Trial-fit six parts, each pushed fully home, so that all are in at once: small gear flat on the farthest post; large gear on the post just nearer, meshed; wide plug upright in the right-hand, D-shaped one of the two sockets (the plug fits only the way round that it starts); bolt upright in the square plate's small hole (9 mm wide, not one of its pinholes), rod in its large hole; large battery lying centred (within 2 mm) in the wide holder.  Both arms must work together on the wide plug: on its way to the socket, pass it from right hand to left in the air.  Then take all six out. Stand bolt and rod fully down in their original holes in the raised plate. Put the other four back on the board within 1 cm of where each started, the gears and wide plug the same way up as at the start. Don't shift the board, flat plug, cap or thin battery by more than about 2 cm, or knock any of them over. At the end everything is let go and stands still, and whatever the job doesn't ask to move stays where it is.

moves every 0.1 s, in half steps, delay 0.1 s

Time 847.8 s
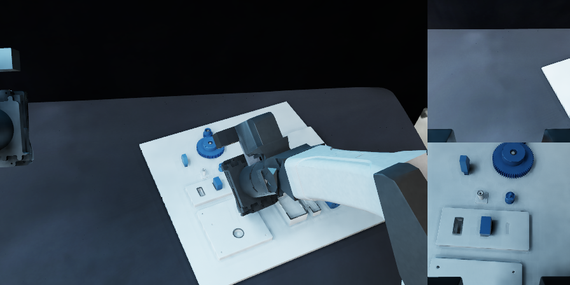C546 R517670371472581551589501546015 L430623361495569573600499508023

R500500500500500500491
R500500500500500500491
R499500502500500500491
R500494500
R500486500
R499474502
R499464502
R499440502
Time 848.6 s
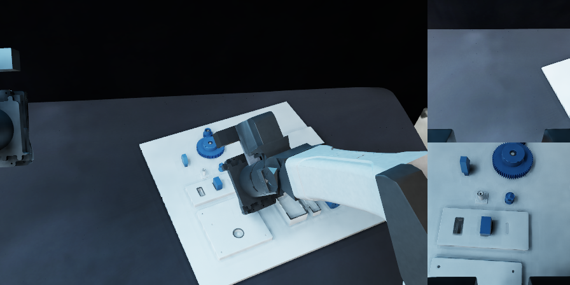C546 R517669371473581552589501546009 L430623361495569573600499508023

R499420502
R500392507
R502374511
R518404534498506499491
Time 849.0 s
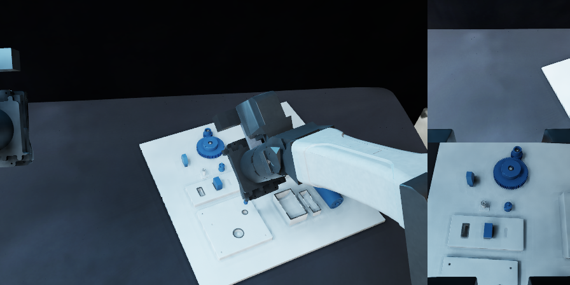C546 R517658372472581552589501546009 L430623361495569573600499508023

R537444552492512497491
R553484565486516495491
R560516572480516494491
R554530573478514493491
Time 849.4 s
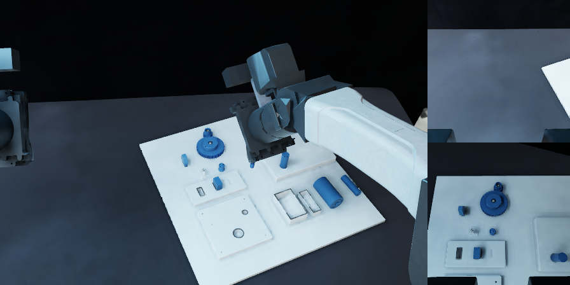C546 R521644381476580555592501539009 L430623361495569573600499508023

R547526573480512494491
R530516552488506497491
R532512556489506498491
R536514561488508497491
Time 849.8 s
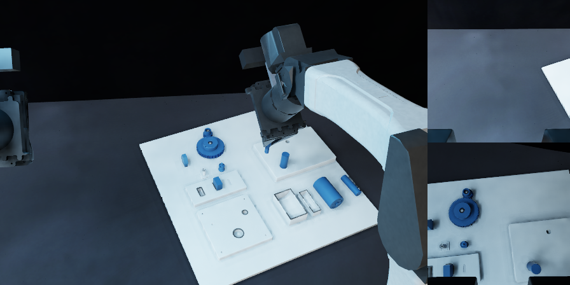C546 R528646391483584552595501530009 L430623361495569573600499508023

R544516581487510498491
R536522561489508498491
R541526554487508498491
R539524556485508497491
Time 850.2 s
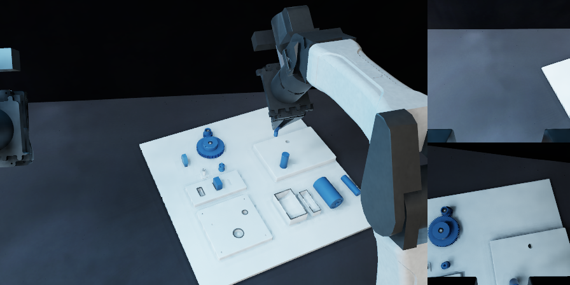C546 R533645402487585551597501524009 L430623361495569573600499508023

R545522579487512498491
R541524557488510499491
R543540546485510497491
R542552545481510497491
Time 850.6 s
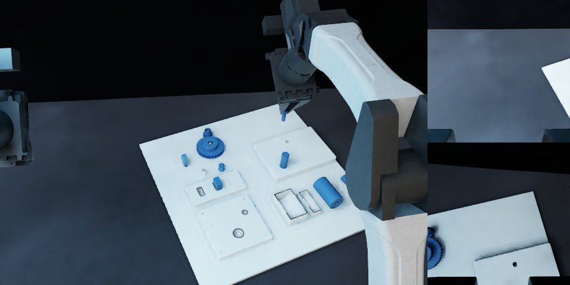C546 R538645412490586549598501518009 L430623361495569573600499508023

R533552547484508499491
R530572530485508497491
R525582502482506498491
R517572500487504498491
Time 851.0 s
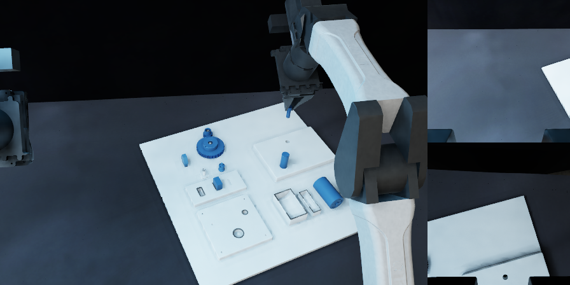C546 R541649419493588546599501515009 L430623361495569573600499508023

R514576505488502499491
R512576511491502499491
R512570518
R511568522
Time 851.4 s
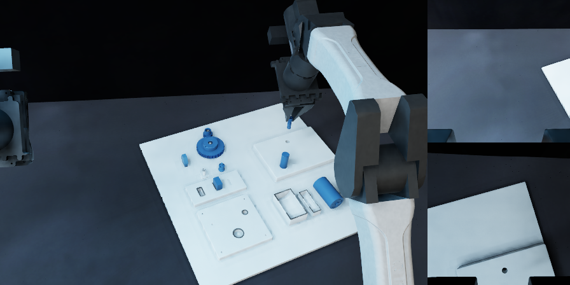C546 R542654416494591541599501514009 L430623361495569573600499508023

R510560524
R511554527
R510550528
R511554527
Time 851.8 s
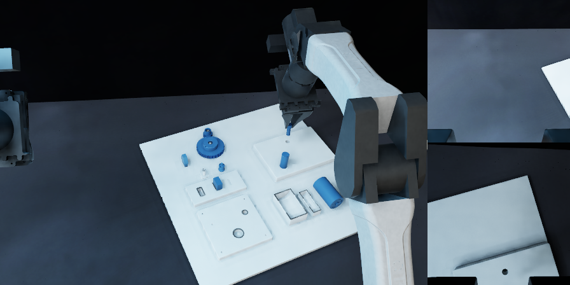C546 R542658416494592540599501514009 L430623361495569573600499508023

R509552526
R511548527
R511540527
R512536525
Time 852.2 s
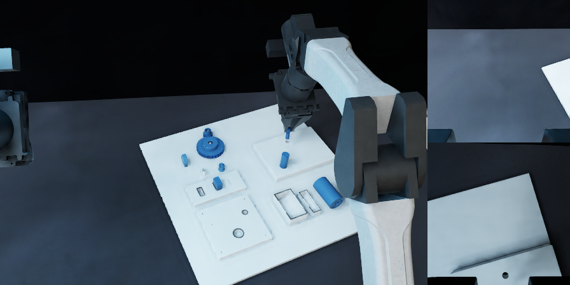C546 R542661416494592540599501514009 L430623361495569573600499508023

R511536522
R510536521
R511536520
R510534517
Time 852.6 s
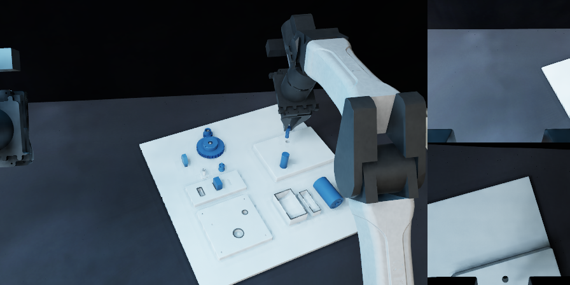C546 R542662417494591541599501514009 L430623361495569573600499508023

R509528511
R505514506
hold
R496494502
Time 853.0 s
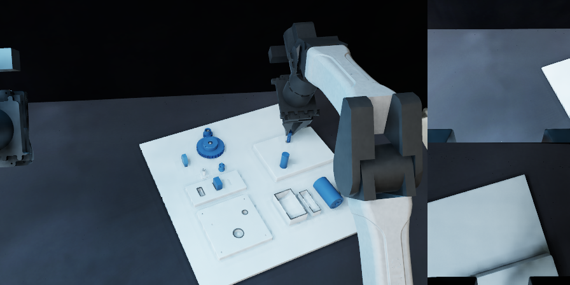C546 R544666419494591540599501513009 L430623361495569573600499508023

R497494501
R497494498
R497494498
R497494498
R497494498
R497494498
R497496498
R498496499
R497496498494500501491
R497496498491498499491
R495496497487498498491
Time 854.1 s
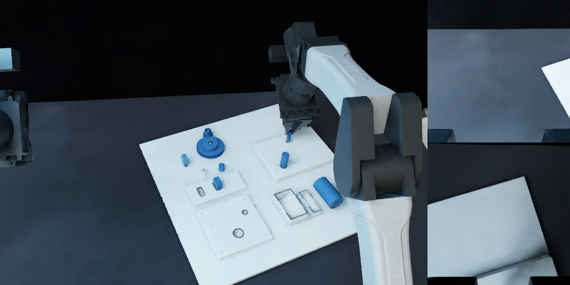C546 R544666419494591541599501513009 L430623361495569573600499508023

R494506491482498498491
R499516480479498498491
R499522473479498498491
R499520470482498498491
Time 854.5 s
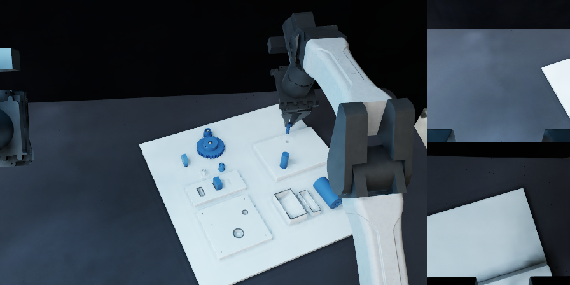C546 R543664422494592540599501513009 L430623361495569573600499508023

R499514477487498498491
R498510484491500499491
R497510491493498500491
R497508493
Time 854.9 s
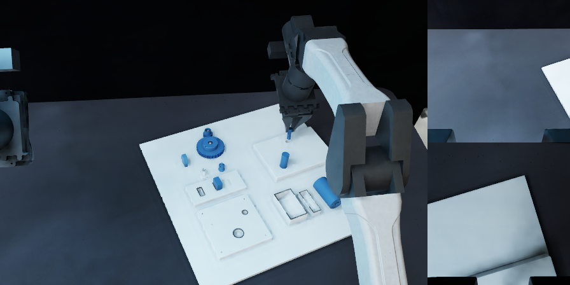C546 R544665419495594535599500513009 L430623361495569573600499508023

R497504498
hold
R496498502
R498498503
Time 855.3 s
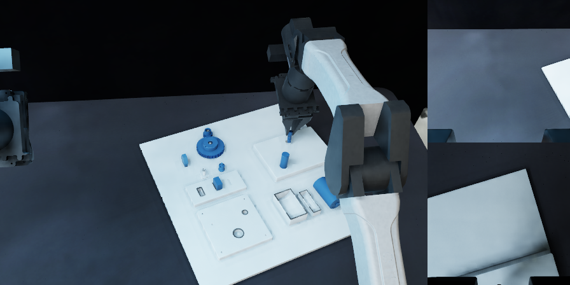C546 R544666418495594533599500513009 L430623361495569573600499508023

R498498503
R498498503
R498498503
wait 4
R497502501
R497504498
R497506498
R498508499
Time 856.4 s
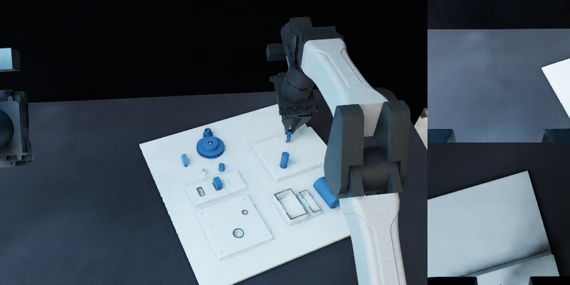C546 R543666419495594533599501514009 L430623361495569573600499508023

R500510500
R502510501
R501510503
R499508504
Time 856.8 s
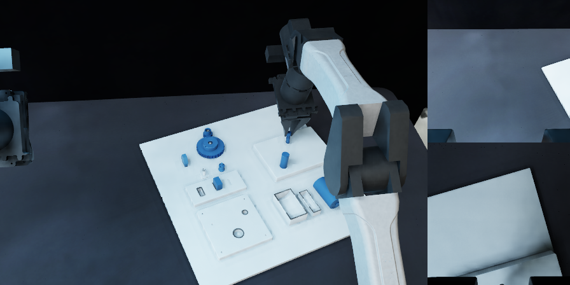C546 R543667418495595532599501514009 L430623361495569573600499508023

R500506507
R500508510
R500508510
R499510512
R499510512
R498510513
R500510514
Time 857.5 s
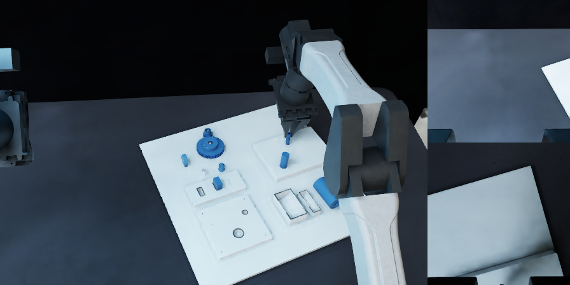C546 R543667418495595532599501514009 L430623361495569573600499508023

R500510514
R500510514
R500510514
R499510512
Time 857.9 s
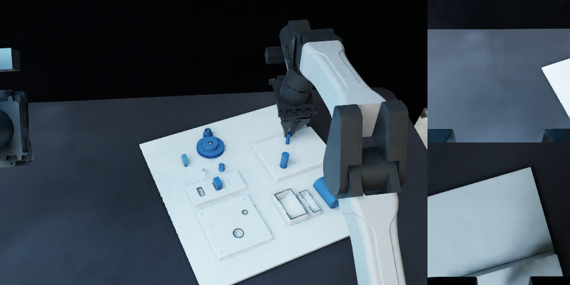C546 R543667418495595532599501514009 L430623361495569573600499508023

R500510510
R500510510
R499510509
R500510507
R500510507
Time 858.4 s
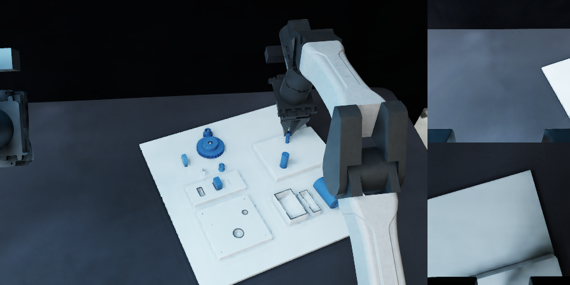C546 R543667419495594533599501514009 L430623361495569573600499508023

R501510503
R501510503
R501510503
R502510501
R502510501
R502508501
R499508497
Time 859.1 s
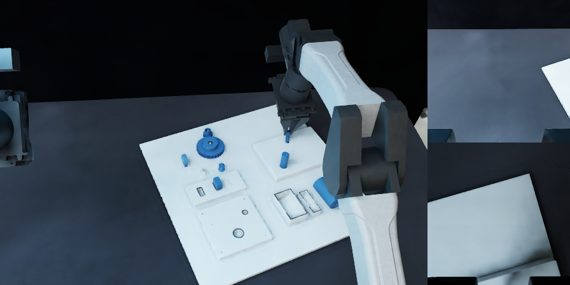C546 R543668420495594534599500514009 L430623361495569573600499508023

R498500496
R498500496
R498498496
R498498496
R498498496
R498498496
R498500496
R498500496
R498500496
R498498496
R499498494503500502491
R501498496509502501491
R501498496513502502491
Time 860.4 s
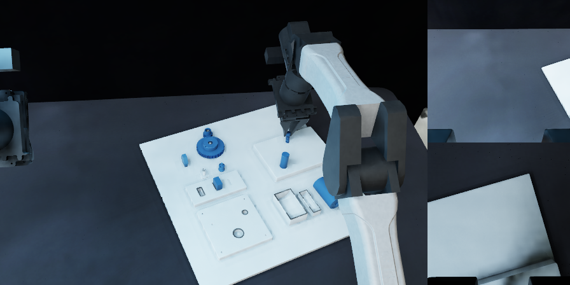C546 R543669420495594535599500514009 L430623361495569573600499508023

R502498497515502503491
R502496497515502503491
R502496497517502504491
R502496497517502504491
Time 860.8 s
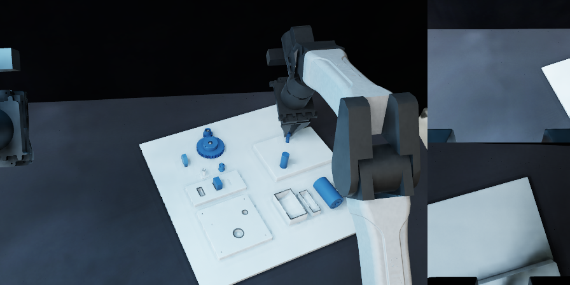C546 R543669420494590542599500514009 L430623361495569573600499508023

R502496497518502502491
R502496497516502501491
R502496497516502501491
R502494497515502503491
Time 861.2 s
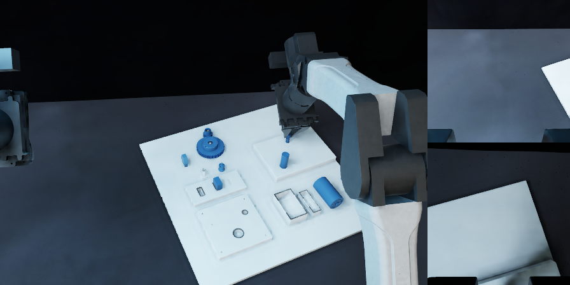C546 R543669419493587550599500514009 L430623361495569573600499508023

R502494497516502501491
R502494497516502501491
R502494497518502502491
R502494497518502502491
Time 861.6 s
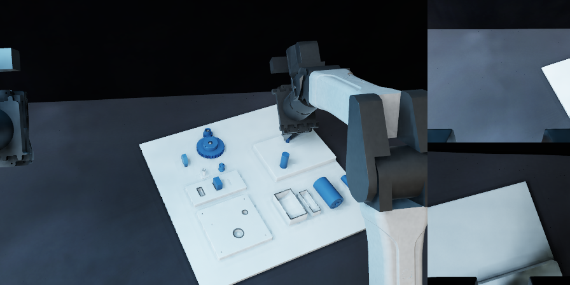C546 R543671419492583555599500514009 L430623361495569573600499508023

R502498497518502502491
R502500497513502502491
R504500498509502501491
R504500498
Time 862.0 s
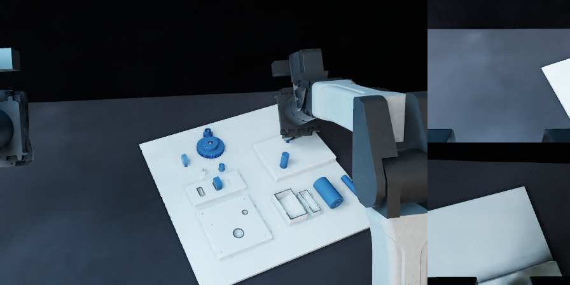C546 R543671419491578562599500514009 L430623361495569573600499508023

R502500497
R502500497
R502500497
R503500495
R503500495
R503500495
R503500495
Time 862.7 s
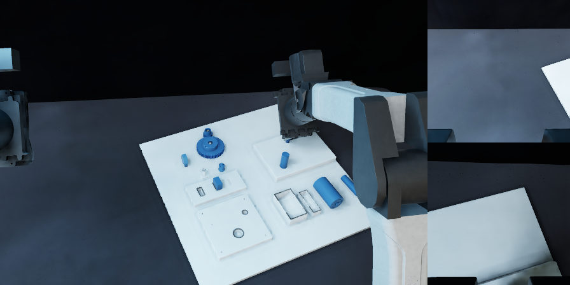C546 R543671419491578562599500514009 L430623361495569573600499508023

R502500497
R502500497
R503500495
R503500495
R501498498
R497496501500500500491
R497494501500500500514
R497492501500500500514
R497492501500500500514
R503488502
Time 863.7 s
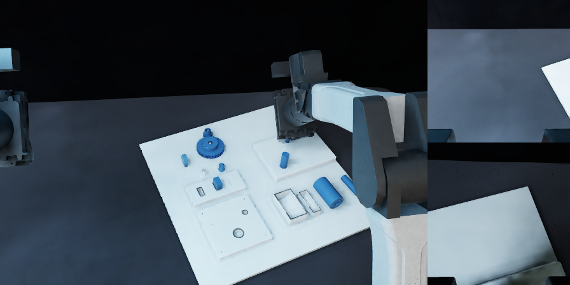C546 R542671419489578562599502515025 L430623361495569573600499508023

R506484502
R504480501
R504468501
R504458501
R503432499
R501406498
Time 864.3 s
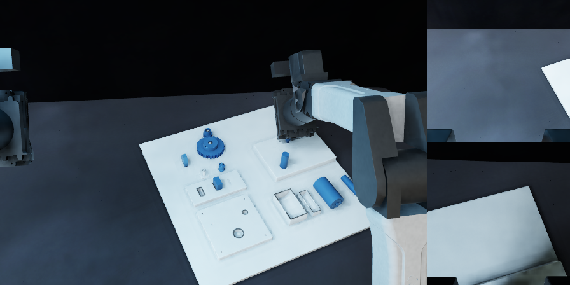C546 R542670418489578561599502515024 L430623361495569573600499508023

R479406478503496495500
R456414458505492496500
R449424444503490495500
R443428437505490496505
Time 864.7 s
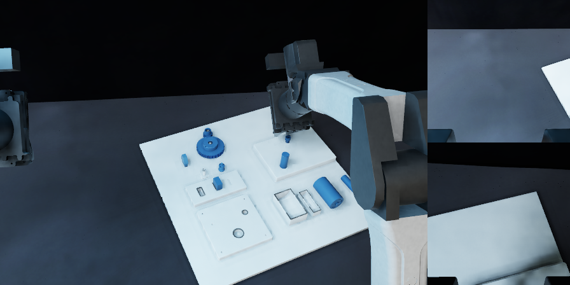C546 R537666417487579560598502519024 L430623361495569573600499508023

R446434437507490497505
R452442436507492497500
R448444438509492497500
R444442443511492498500
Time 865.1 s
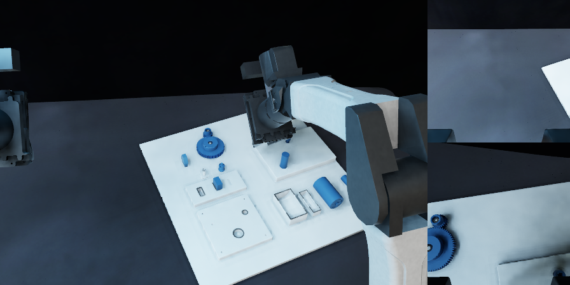C546 R526665407481581556596503528029 L430623361495569573600499508023

R446440449514492497500
R447436454516492498506
R447436457518494498506
R449438461518496498500
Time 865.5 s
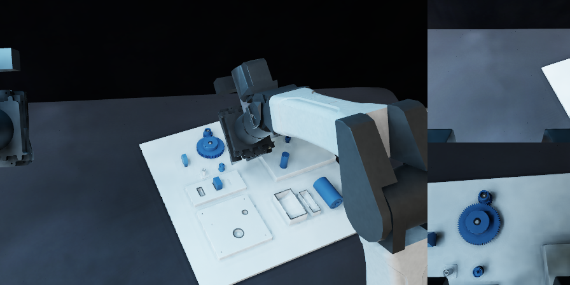C546 R514665396476582551593504537033 L430623361495569573600499508023

R456456468520498499500
R467468478519500501500
R479474488519502501500
R492476504522506500500
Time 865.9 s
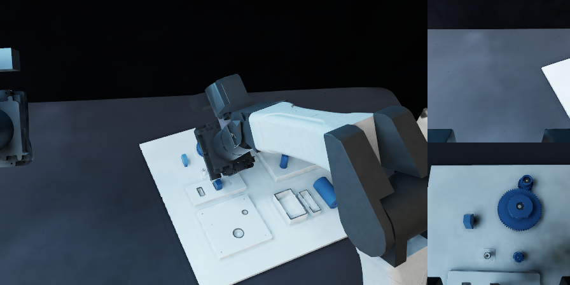C546 R505668387473583548590504543035 L430623361495569573600499508023

R496472517523508501500
R501474520523508501500
R503474521521508502500
R504474522519508501500
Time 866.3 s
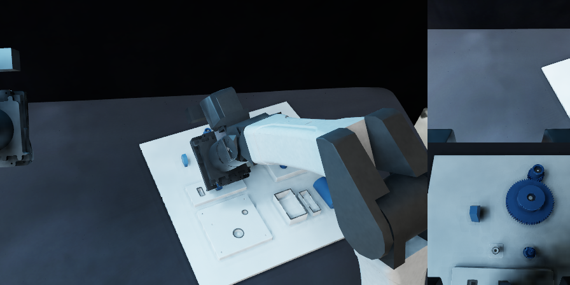C546 R504672385473582550590504543035 L430623361495569573600499508023

R503474521517506500500
R504478519517506500500
R504486515516506498500
R507492512514506497500
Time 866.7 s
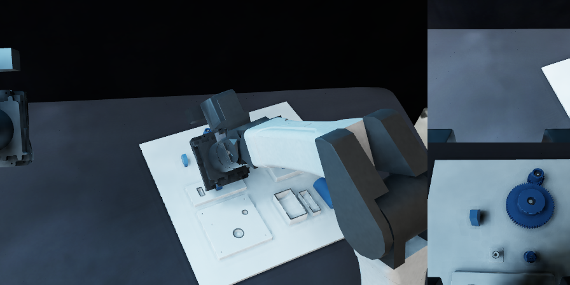C546 R503672386472581552590504543035 L430623361495569573600499508023

R507490512514506497500
R507490512511506498500
R507490512511506498500
R507490512511506498500
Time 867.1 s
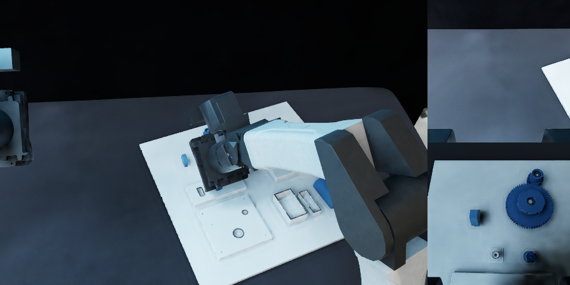C546 R503672386472580553590503543035 L430623361495569573600499508023

R507490512511506498500
R507490512510506500500
R507490512510506500500
R507490512510506500500
R507490512510506500500
R507490512510504500500
R507490512510504500500
R507490512510504500500
R507490512511506498500
R508490513511506498500
R508490513511506498500
R507490512510506500500
R507490512510506500500
R507490512510506500500
R507490512510504500500
R507490512510504500500
R507490512510504500500
R508490513511506498500
R508490513511506498500
R508490513511506498500
R507490512510504500500
R507490512510504500500
R507490512510504500500
R508490513511506498500
R508490513511506498500
R508490513511506498500
R507490512510504500500
R507490512510504500500
R503488507510504500500
R501486503511506498500
R501486503511506498500
R505484506508506498500
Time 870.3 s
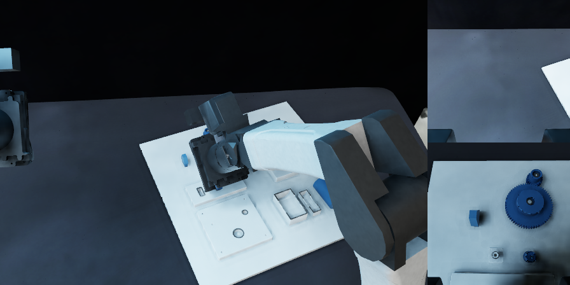C546 R503672386473580554591502542035 L430623361495569573600499508023

R509482511507504500500
R511486512507504500500
R512490515507504500500
R508490513507504500500
R508490513507504500500
R508488513507504500500
R507488512507502500500
R508490513507504500500
R507490512507502500500
R507490512507502500500
R507490512507502500500
R508490510507502500500
R507490512507502500500
R507490512507502500500
R507490512507502500500
R507490512507502500500
R507490512507502500500
R507490512507502500500
R507490512507502500500
R507490512507502500500
R503488507507502500500
R499486502507502500500
R498486499507502500500
R502486504507504500500
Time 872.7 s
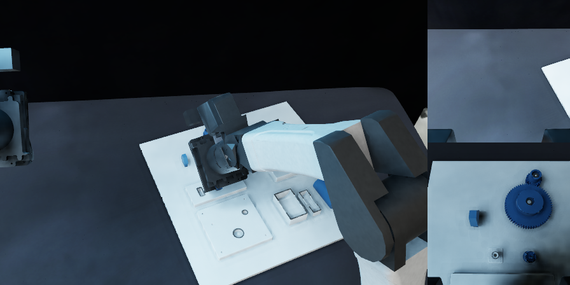C546 R503672386474580554591501542035 L430623361495569573600499508023

R508484510507504500500
R508488510506504502500
R508490513506504502500
R507490512507502500500
R507490512507502500500
R507490512507504500500
R507490512507502500500
R507490512507504500500
R507490512507504500500
R507490512507502500500
R507490512507502500500
R508490510507504500500
R507490512507504500500
R508490510507504500500
R507490512507502500500
R507490512507502500500
R507490512507502500500
R507490512507504500500
R507490512507504500500
R507490512507502500500
R503488507507502500500
R499486502507502500500
R498486499507502500500
R502486504507504500500
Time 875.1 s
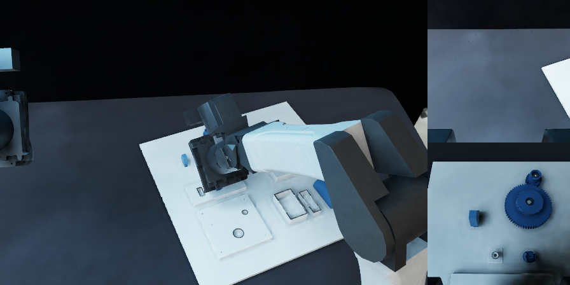C546 R503672386474579555591501542035 L430623361495569573600499508023

R506484509506504499500
R508486510504504501500
R511490512504504501500
R507490512
R507490512506502499500
R507490512506502499500
R507490512506504499500
R507490512506504499500
R507490512506502499500
R507490512506502499500
R507490512506502499500
R507488512506504499500
R507490512506504499500
R507490512506502499500
R507490512506502499500
R507490512506504499500
R507490512506504499500
R507490512506502499500
R507490512506502499500
R507490512506502499500
R503488507506502499500
R499486502506502499500
R498486499506502499500
R502486504506504499500
R508484510506504499500
R508488510504504501500
R508490513504504501500
R507490512
R507490512506502499500
R507490512506502499500
R507488512506502499500
R507490512506502499500
R507490512506504499500
R507490512506502499500
R505490511
R505490511
